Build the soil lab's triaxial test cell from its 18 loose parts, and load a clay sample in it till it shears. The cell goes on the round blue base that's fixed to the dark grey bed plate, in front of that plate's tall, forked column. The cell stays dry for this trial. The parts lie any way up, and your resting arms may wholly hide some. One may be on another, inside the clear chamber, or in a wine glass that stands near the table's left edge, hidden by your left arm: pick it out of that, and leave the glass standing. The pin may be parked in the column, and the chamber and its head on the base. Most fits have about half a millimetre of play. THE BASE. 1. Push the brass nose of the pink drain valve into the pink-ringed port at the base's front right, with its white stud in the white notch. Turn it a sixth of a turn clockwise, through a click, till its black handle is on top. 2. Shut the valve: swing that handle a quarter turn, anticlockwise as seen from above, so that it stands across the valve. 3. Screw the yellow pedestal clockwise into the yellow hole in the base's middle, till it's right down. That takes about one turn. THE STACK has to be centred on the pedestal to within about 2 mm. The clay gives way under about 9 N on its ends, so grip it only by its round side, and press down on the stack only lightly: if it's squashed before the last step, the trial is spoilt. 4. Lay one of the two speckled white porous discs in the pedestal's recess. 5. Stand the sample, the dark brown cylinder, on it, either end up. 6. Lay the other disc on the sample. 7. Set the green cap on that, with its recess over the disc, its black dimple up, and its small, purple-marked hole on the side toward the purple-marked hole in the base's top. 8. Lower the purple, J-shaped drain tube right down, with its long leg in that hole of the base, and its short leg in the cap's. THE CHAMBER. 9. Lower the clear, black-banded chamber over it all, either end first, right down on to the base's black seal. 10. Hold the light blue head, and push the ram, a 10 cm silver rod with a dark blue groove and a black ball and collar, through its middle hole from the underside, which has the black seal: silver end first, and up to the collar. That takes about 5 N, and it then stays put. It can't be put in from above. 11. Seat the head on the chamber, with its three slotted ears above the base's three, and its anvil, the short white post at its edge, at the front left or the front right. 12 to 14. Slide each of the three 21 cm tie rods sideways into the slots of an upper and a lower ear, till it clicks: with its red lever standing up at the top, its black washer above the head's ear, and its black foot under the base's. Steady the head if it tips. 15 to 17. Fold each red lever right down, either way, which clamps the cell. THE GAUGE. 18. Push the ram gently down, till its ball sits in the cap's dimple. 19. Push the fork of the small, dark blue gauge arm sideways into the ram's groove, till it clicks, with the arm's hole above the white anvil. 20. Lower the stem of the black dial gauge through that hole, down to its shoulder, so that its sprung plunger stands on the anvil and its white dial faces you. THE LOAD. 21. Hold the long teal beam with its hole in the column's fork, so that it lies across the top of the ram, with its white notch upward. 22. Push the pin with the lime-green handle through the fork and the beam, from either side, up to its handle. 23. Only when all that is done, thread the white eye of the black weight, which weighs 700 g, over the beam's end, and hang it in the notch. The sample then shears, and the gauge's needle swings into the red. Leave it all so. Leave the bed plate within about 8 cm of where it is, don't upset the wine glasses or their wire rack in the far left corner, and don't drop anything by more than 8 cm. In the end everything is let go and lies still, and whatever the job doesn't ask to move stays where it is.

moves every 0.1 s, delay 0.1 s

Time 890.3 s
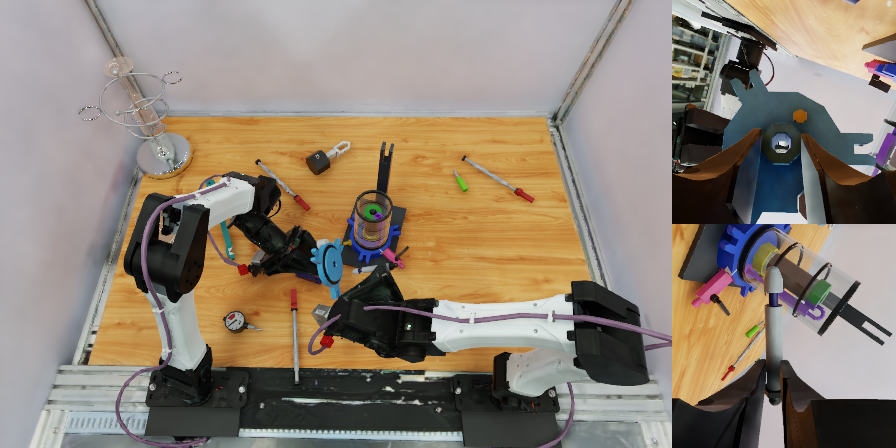C559 R518701343482555581462420545011 L490716349569558457529533590026

R498488503504503504490
R500495502503502502490
R500497501
hold
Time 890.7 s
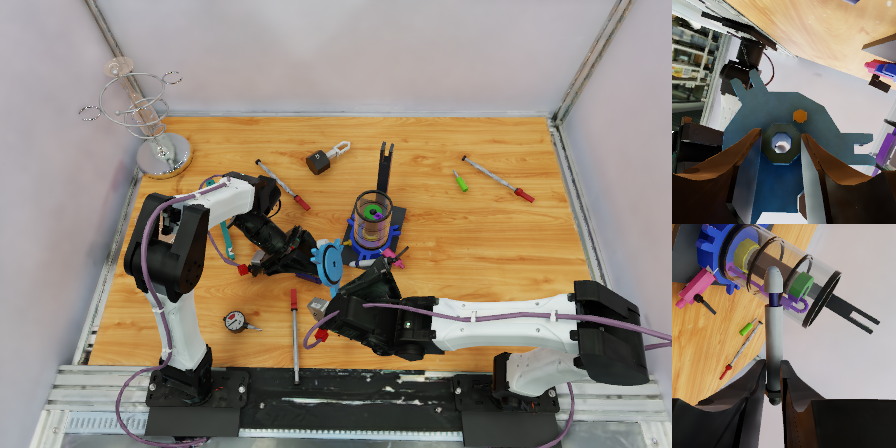C559 R518698344482551584465417543011 L490716349569558457529533590026

hold
hold
hold
hold
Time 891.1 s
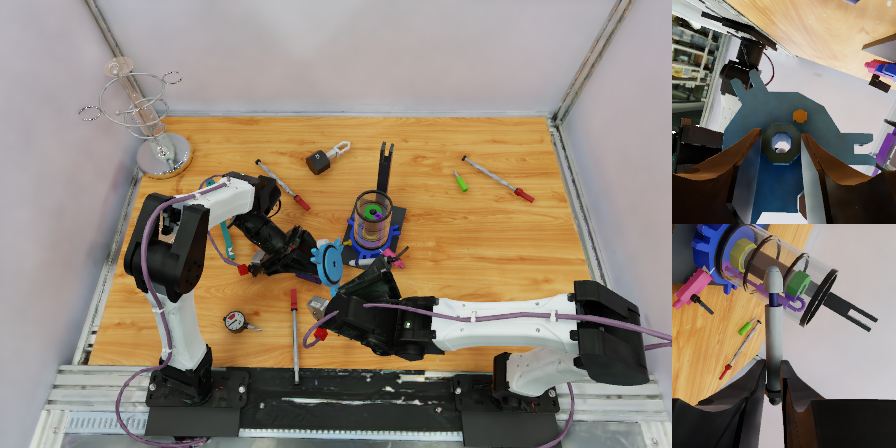C559 R517698344482551584466416543011 L490716349569558457529533590026

R495502503500500501490
R490503506501500502490
R487506506
R486508506501500500490
R488507503501499498490
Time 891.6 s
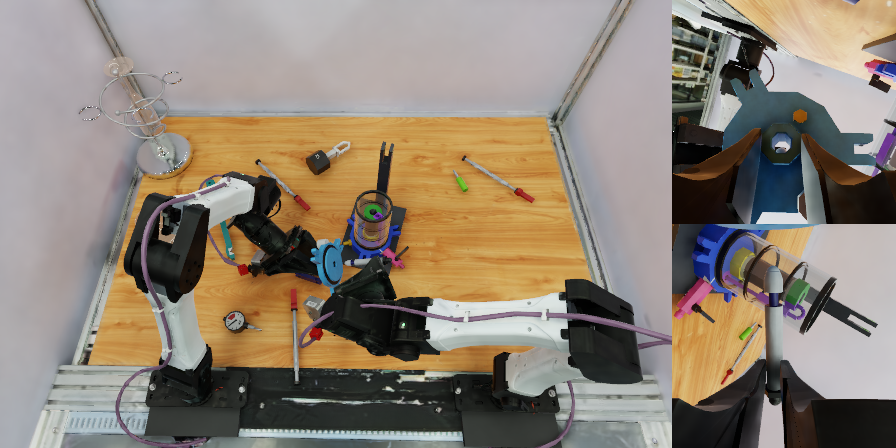C559 R514700345481550585467416543011 L490716349569558457529533590026

R489505502
R493502501
R495500502
R496500502
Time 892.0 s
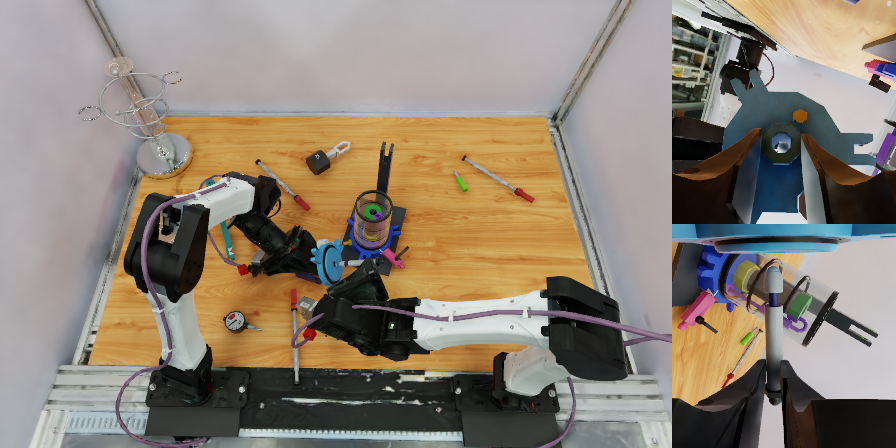C559 R512702345482550585467416543011 L490716349569558457529533590026

R497500502
R498500501
hold
hold
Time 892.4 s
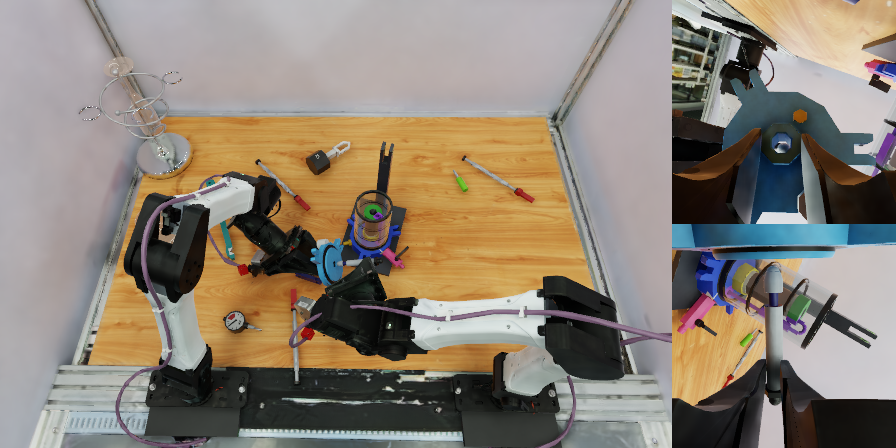C559 R511702346482550585467416542011 L490716349569558457529533590026

hold
hold
hold
hold
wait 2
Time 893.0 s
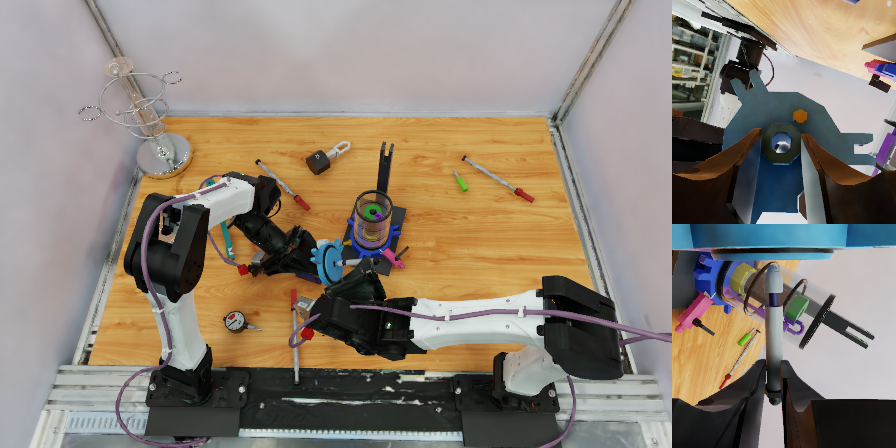C559 R511702346482550585466416542011 L490716349569558457529533590026

R497501501
R495503501
R493503501
R493504501
R492503501
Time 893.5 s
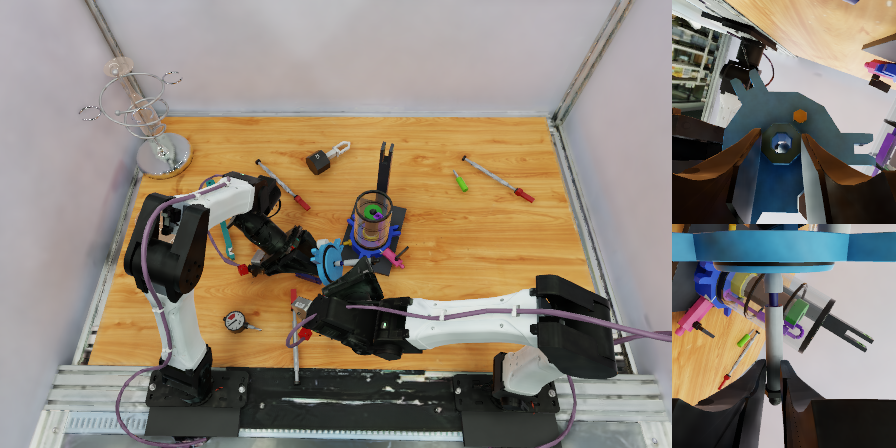C559 R510703346482550585465416542011 L490716349568559457529533590026

R492503500
R491504501
R489505501 L501498499
R489505501499499503490 L501498499
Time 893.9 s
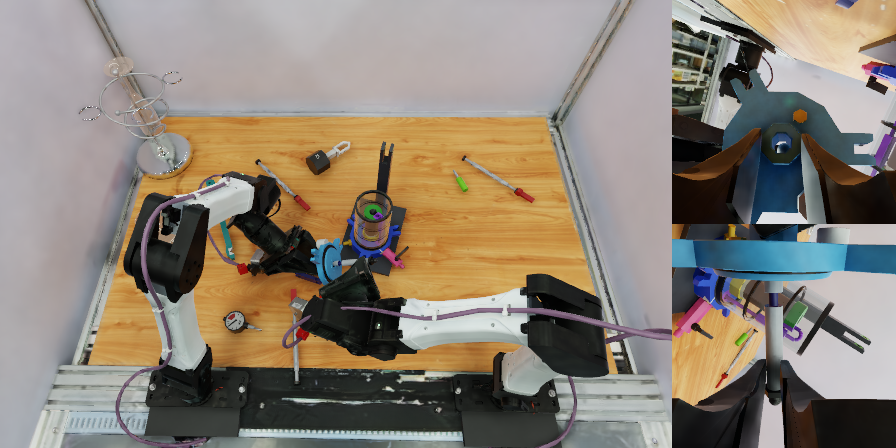C559 R509703346484549586463416541011 L489717349568560457528532590026

R487505501499499504490 L502497498
R485506500498499504490 L502497497498500498490
R484507501498498505490 L503496497498500498490
R483508501497498505490 L503496496497500498490
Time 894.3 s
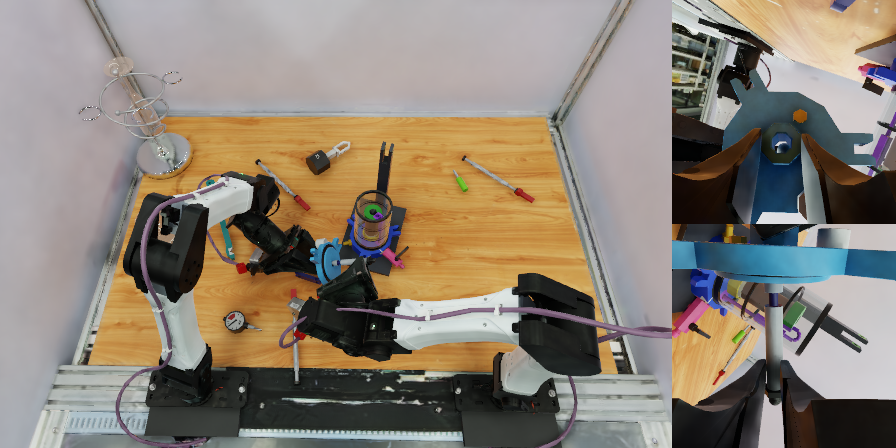C559 R507704347486547587462416540011 L489717350568561458527532591026

R483509500496498506490 L504496496497500498490
R487507500497498504490 L502497496
R488507500497498503490 L500499498
R488507500497498503490 L500500498
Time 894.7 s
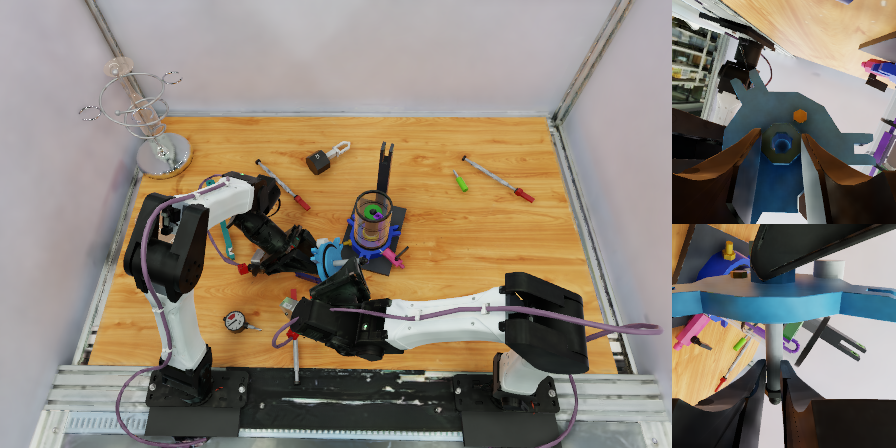C559 R504705347484548587464416540011 L490716349569559457528533590026

R487508500497498503490
R486509500497498503490
R486509500497498504490
R487508500497498504490
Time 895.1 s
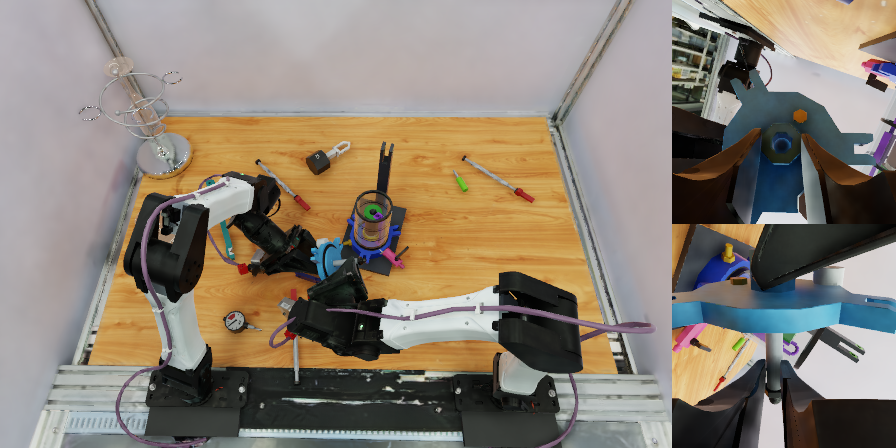C559 R503705347485547587463416539012 L490716349569559457528533590026

R488507500496498504490
R490507499496498504490
R491506499496498504490
R491506499496498504490
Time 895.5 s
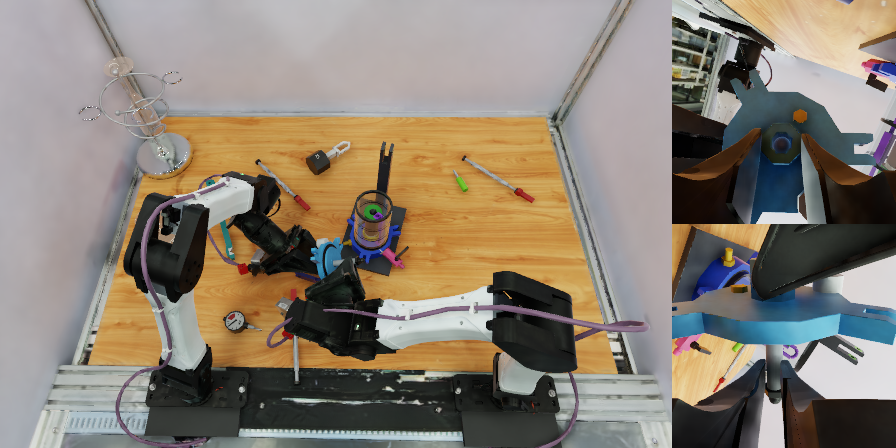C559 R502706348485547587463416539012 L490716349569559457528533590026

R492506499496498504490
R492505499496498504490
R493505499497498504490
R498503499
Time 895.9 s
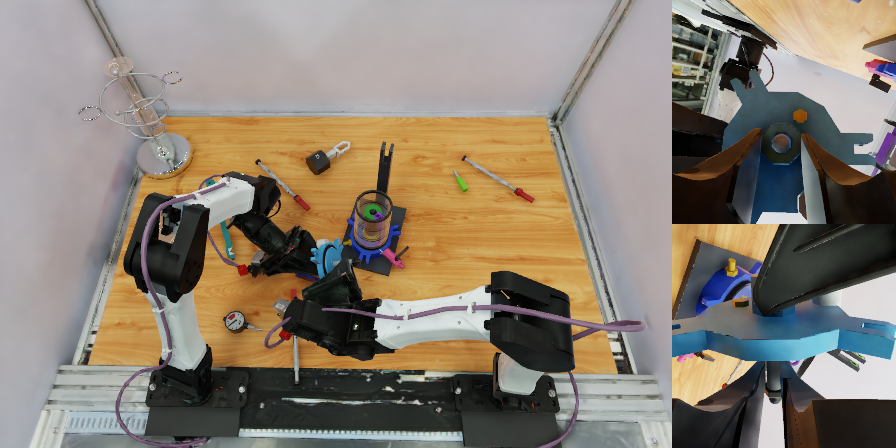C559 R500707347482549585465416541012 L490715348569558456528535589026

L500502502
L500502502
L500502502
L500502502
L500502502
L500502502
L500502502
L500501502
L500501502
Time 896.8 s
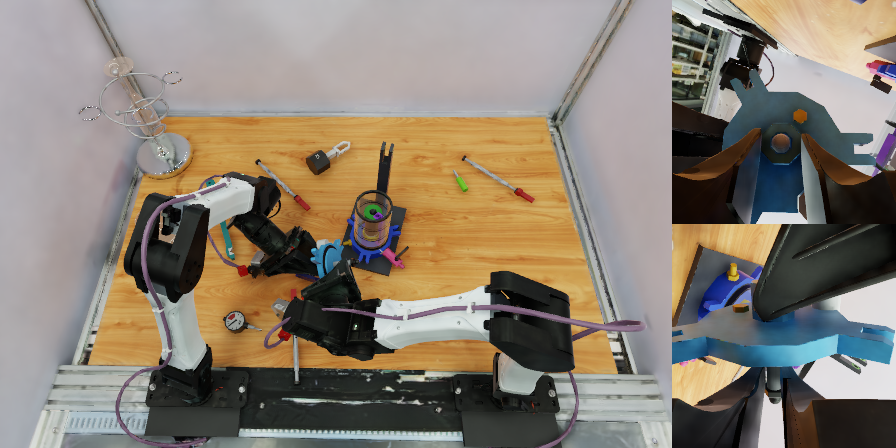C559 R500707347482549585465416541012 L490716348569558456528535589026

L500501502
L500501502
hold
hold
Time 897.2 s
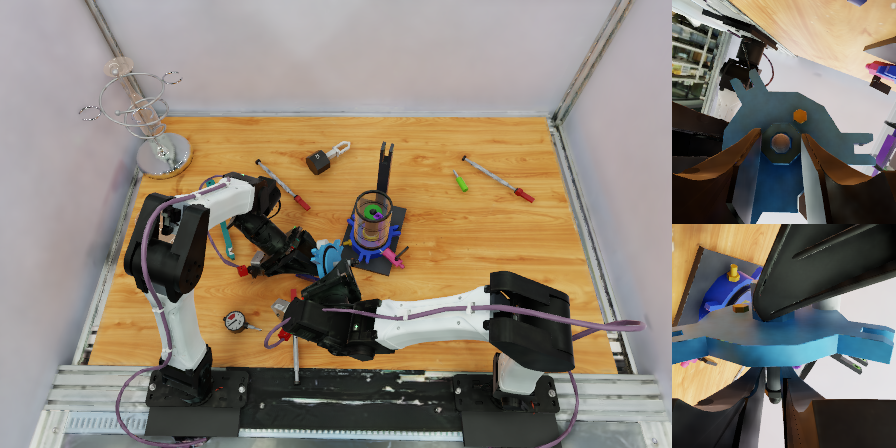C559 R500707347482549585466415541012 L490716349569558456528535590026

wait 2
R501499500500500499517
R501499500500500499517
R501500500500500499516
R504499500
R505498501501501497500 L499499498
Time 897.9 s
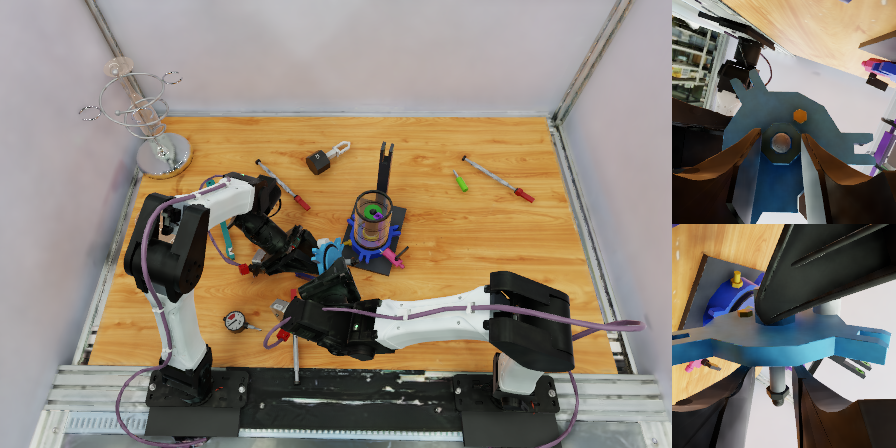C559 R499708347480550584467415542028 L490716349569558458528532590026

R505498501501501497500 L499499498
R505498501501501497500 L498499498
R502497501501498499500 L498499498
R500497503500496500500 L499499498
R500496502499495501500 L499499498
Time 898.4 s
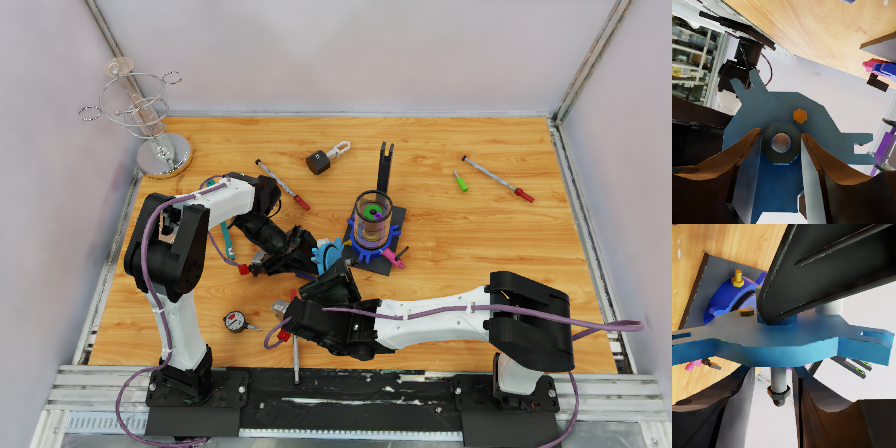C559 R500708347480550584466416542028 L490716349569558457528533590026

R499495501499494503500
R499495501498493504500
R500496502498493504500
R499496502498493504500
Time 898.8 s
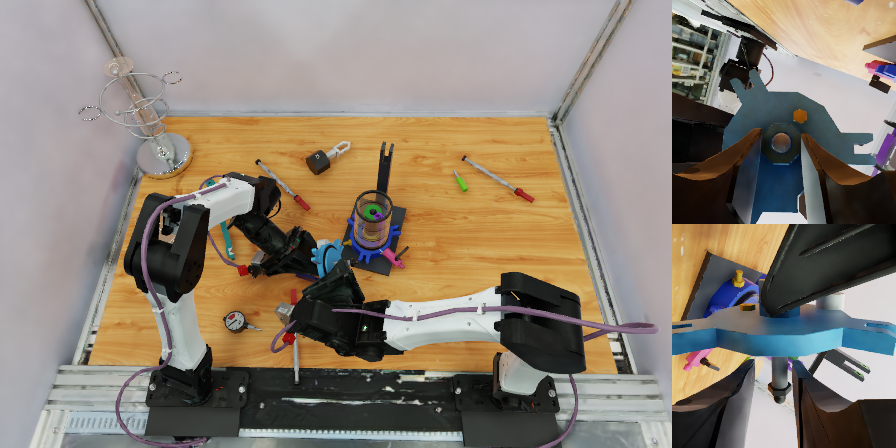C559 R501708346475551582465416541028 L490716349569558456528534590026

R498496502498493504500
R497496501497492504500
R498496501497492504500
R498496501497492505500
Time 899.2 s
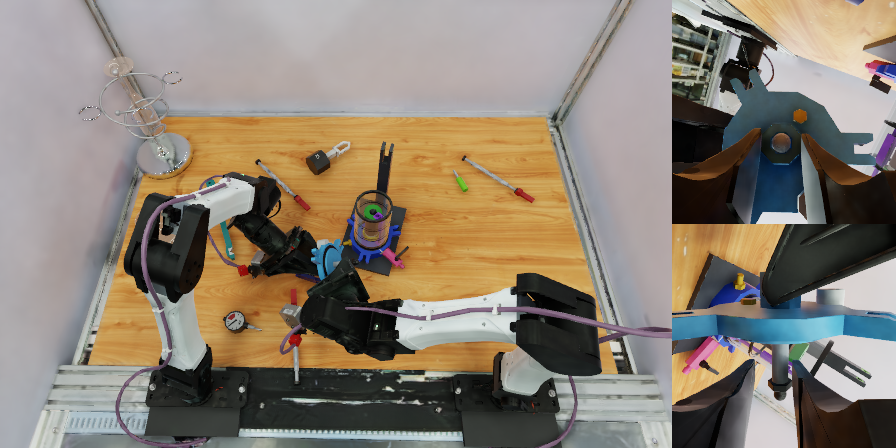C559 R502707346470553580464416542028 L490716349569558456528534590026

R498496501497492505500
R497497501497492505500
R497497501498491504500
R497497501498491504500
